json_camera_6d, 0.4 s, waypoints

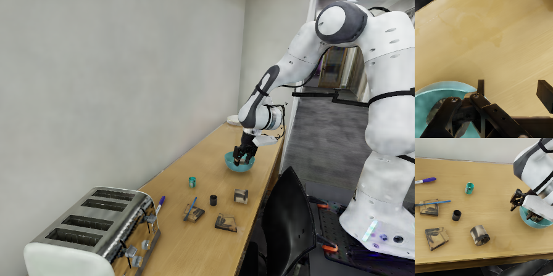R 169 126 1073, -21 91 37, -79 7 -61, 68. Camera 607, 2 -93 -37
{"arm": {"position": [0.169, 0.126, 1.073], "rotation": [0.575, 0.416, -0.704, -0.792, 0.066, -0.607], "gripper": 0.068}}

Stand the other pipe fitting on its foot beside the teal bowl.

{"arm": {"position": [0.179, 0.078, 1.158], "rotation": [0.846, 0.500, -0.183, -0.372, 0.309, -0.875], "gripper": 0.068}}
